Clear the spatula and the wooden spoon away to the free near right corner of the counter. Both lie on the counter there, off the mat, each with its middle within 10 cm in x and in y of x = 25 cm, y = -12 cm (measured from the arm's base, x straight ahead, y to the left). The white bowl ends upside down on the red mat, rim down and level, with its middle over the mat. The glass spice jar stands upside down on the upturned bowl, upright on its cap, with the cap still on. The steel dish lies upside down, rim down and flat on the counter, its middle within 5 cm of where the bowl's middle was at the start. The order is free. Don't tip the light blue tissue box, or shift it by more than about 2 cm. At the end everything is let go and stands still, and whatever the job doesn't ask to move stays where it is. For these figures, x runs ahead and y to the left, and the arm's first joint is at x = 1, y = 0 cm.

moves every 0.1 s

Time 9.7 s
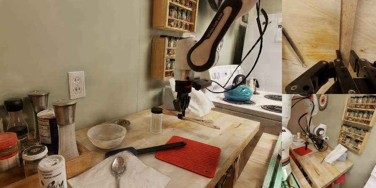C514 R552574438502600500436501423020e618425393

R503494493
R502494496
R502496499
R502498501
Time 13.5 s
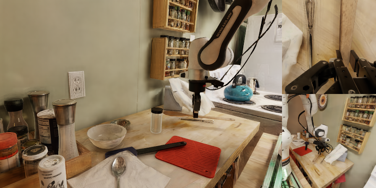C514 R570574441504600498477499403020e625423389

R545490504501471502490
R544490504502470502490
R544490504502470502490
R544490505502470501490
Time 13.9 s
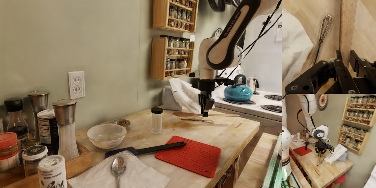C514 R581573443503600498504498400020e631421386

R544490505502470501490
R544491506502469501490
R543491505502469501490
R543491505502469501490
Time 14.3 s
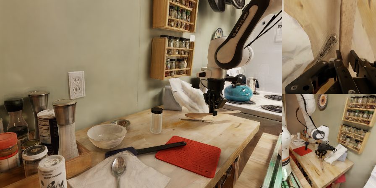C514 R593572446504600499532498405020e636421384

R542498505502470502490
R540504504502472502490
R530505502502479502490
R519512499502487501490
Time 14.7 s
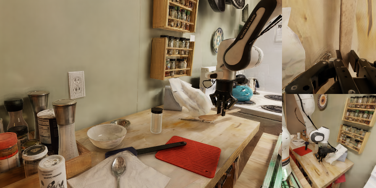C514 R604573448503600500554499416020e640420383

R510516498502492501490
R507520498501495500490
R507522499501496500490
R506520500500497500490
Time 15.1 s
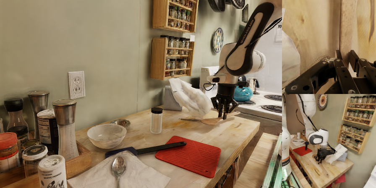C514 R606578448502600502558500419020e637421388

R504515500500497500490
R502512499
R500509500
R499509501
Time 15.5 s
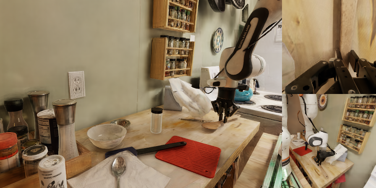C514 R607582447503600501559499419020e633422392

R500509502
R500510502501499500490
R500507502
R500504502
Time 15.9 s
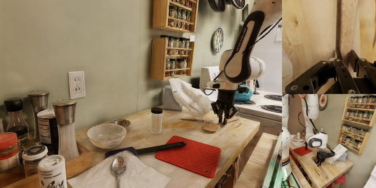C514 R607585447503600502559500419020e631423395

R500502502
hold
hold
hold
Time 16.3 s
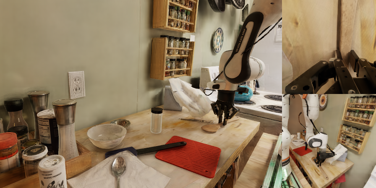C514 R607585447503600502559500419020e630423396

hold
hold
R500499499500499501520
R500499499500499500520
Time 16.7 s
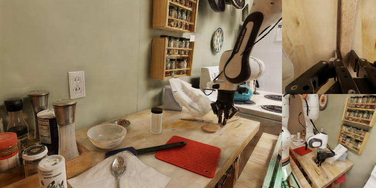C514 R607585448503600502559500419020e630423396

R500499499500500500520
R501499499500500500512
R500486498
R499474498
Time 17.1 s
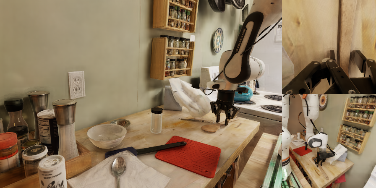C514 R607584448502600502560501420040e631423394

R487458492499502501500
R476444486499504502500
R465449481499505502500
R458459477499505502500
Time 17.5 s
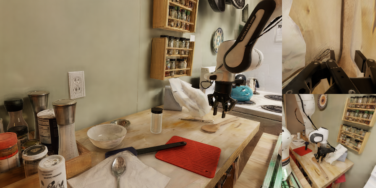C514 R600573446500600502558502419040e640420384

R456472474499506502500
R470485478498505501500
R471491478498506500500
R469493478497506500500
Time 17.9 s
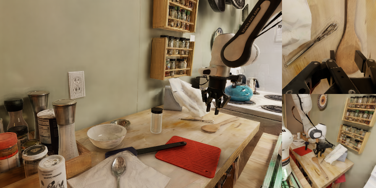C514 R589569441497600502556504417040e643420379

R462492477497507500500
R469493481497506499500
R468494480497506499500
R466495479497506499500
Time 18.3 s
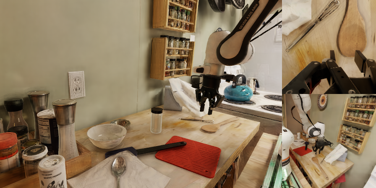C514 R579567436495600502552504415040e642420379

R461495476497506499500
R470497480497505499500
R469498478497505499507
R468498477497506499507
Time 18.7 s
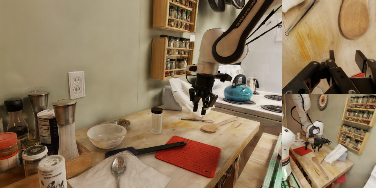C514 R570566431493600501550504414042e640420379

R462497473497507499506
R470498478497506498500
R469498476497506498505
R468499474497506498500
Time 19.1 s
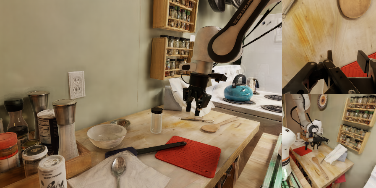C514 R559564424491600501546505411050e636420379

R463498470497506499500
R471499475497505499500
R471499473497505499500
R470499471497506499500
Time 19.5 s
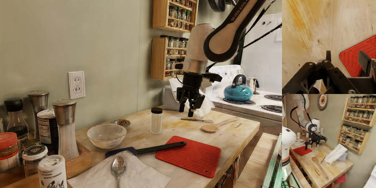C514 R550563418490599500543504410052e633420379

R465498467497507499500
R472499473497506499500
R472500471497506499505
R471500469497506499505
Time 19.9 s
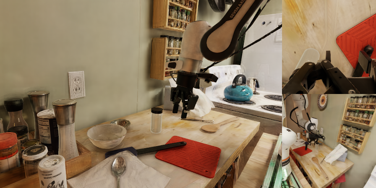C514 R543562411489599500540504408053e630421379

R467499465497506499500
R473500470497505499500
R473500469497505499500
R472500467497506499500
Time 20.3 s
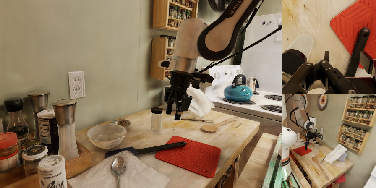C514 R533561402487599499537504407057e626421379

R468500463497507499500
R475500469497505499500
R475503470497505499500
R477505473498505499500
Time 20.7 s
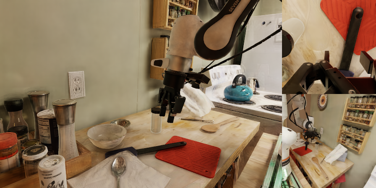C514 R527560395485599497534503406057e623422379

R477506474498505499500
R478507475498504499500
R481507479499504499500
R484509484500503499500
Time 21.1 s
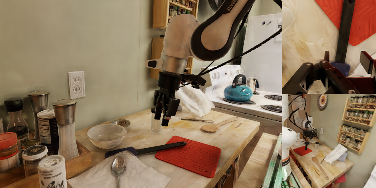C514 R521561388485599496530500405057e619423379

R487511488
R490512491500502500500
R491512492
R492512492500502500500
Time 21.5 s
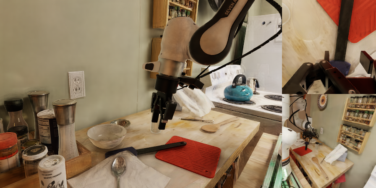C514 R518563386485599496529500404057e616424380

R492512491
R493510491500502499500
R494508492
R495505493
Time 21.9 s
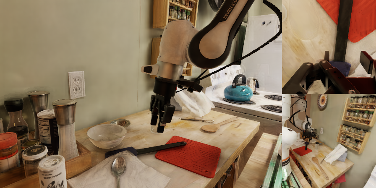C514 R517565385484599496528500404057e613425381

R496504495
R497503495
R497503495
R498503496
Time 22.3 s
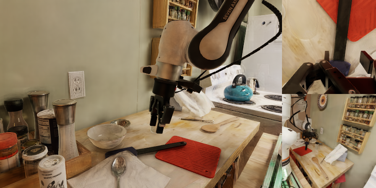C514 R516566384485599496528500404057e612425381

R498502498
hold
hold
R501500502
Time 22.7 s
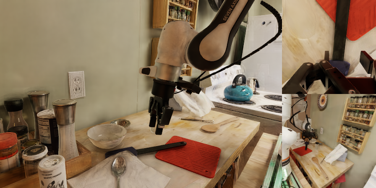C514 R516566384485599496527500404057e611426381

hold
hold
hold
hold
R498509499
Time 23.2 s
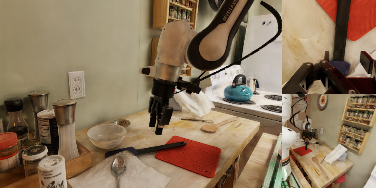C514 R516567384485599496527500404057e611426381

R495518498
R491531497
R487542496
R486545496
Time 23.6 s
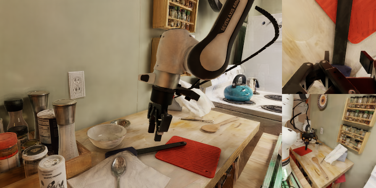C514 R515572383485599496528501404057e607428383

R486544498
R488534499
R490525500
R492514501500500501460
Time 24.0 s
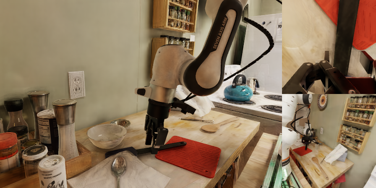C514 R513583382486599495528499404057e597434386

R495506502501500501460
R496502503501500501460
R498500503501500501460
R498500503501500500465
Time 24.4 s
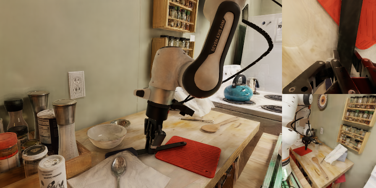C514 R512585382485599495527499404028e595435386

R499500503501500500472
R499500502501500500472
R499500501501500500473
hold
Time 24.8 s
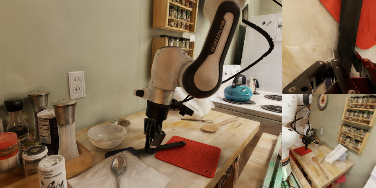C514 R511585382485599496528500404028e595435386

hold
hold
hold
R513497504
R525493507
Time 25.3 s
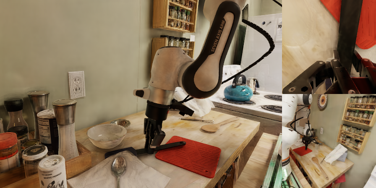C514 R512585383485599496527500404028e595434385

R539491512
R551489516
R558487517
R548487513
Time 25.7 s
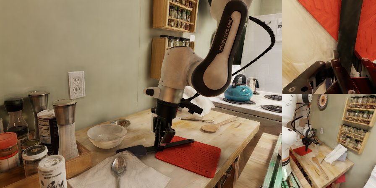C514 R520584386485599496526500404028e599432386

R543481515
R536476517
R532474519
R529475519
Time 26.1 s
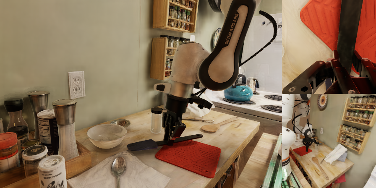C514 R530580392485599496526500403028e608428386

R527478515
R528477515
R531475517
R526479513
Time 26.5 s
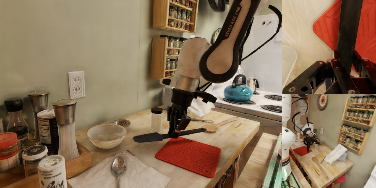C514 R535576397484599496526500403028e614425384

R520483508
R515488502
R512492498
R511494498
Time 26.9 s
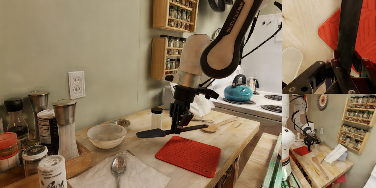C514 R537574399484599497526501403028e618423382

R510494498
R508494499
R505495500
R503496500
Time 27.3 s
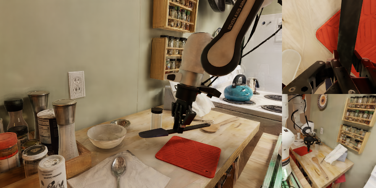C514 R539572398485599496527500404028e620423380

hold
hold
hold
R499502500
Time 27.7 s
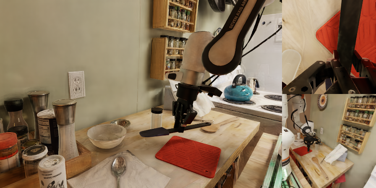C514 R540572398485599496528500404028e621422379

R498502500
R498502500
R498502500
R498502500
R498502500
R498502500
R498502500
R498502500
R498501500
R498501500
R498500501
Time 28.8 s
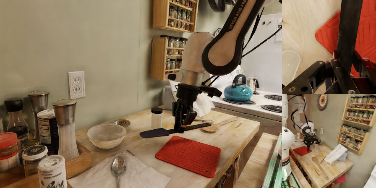C514 R540572398485599496528500404028e621423380

R498500501
hold
hold
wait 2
R510499508500498500490
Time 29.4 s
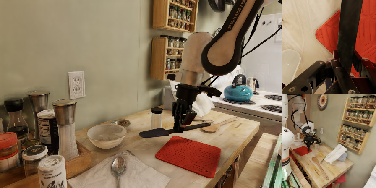C514 R539572398485599496528500404028e620423380

R520499516500496500490
R531498524500493500490
R540497529501492500490
R545494530501491500490
